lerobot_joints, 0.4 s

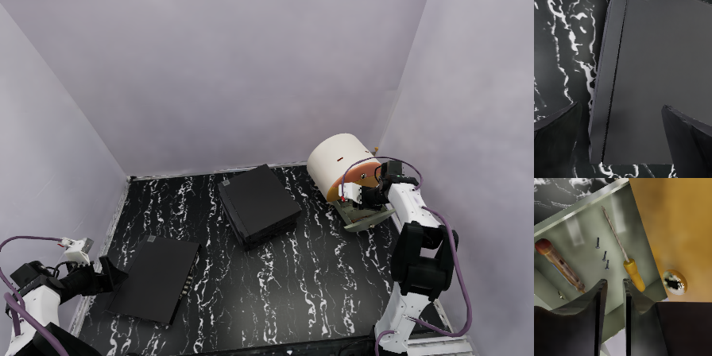R joints -17 114 92 -48 -27 -97, 459 -394 105, 43 34 -83, 90 -14 41, 15. L joints 48 82 54 -39 45 37, 264 444 108, 71 -27 -65, -10 -95 29, 84. Camera -48 -33 873, 65 -2 -76, -7 -100 -3
{"right_j1.pos": -17.0, "right_j2.pos": 113.8, "right_j3.pos": 92.3, "right_j4.pos": -48.3, "right_j5.pos": -27.3, "right_j6.pos": -97.5, "right_grip.pos": 17, "left_j1.pos": 48.2, "left_j2.pos": 81.9, "left_j3.pos": 54.0, "left_j4.pos": -39.2, "left_j5.pos": 45.1, "left_j6.pos": 36.9, "left_grip.pos": 94}

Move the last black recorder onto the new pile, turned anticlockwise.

{"right_j1.pos": -17.0, "right_j2.pos": 112.0, "right_j3.pos": 92.8, "right_j4.pos": -50.7, "right_j5.pos": -27.4, "right_j6.pos": -96.8, "right_grip.pos": 17, "left_j1.pos": 48.2, "left_j2.pos": 81.9, "left_j3.pos": 53.8, "left_j4.pos": -39.2, "left_j5.pos": 45.1, "left_j6.pos": 36.9, "left_grip.pos": 95}
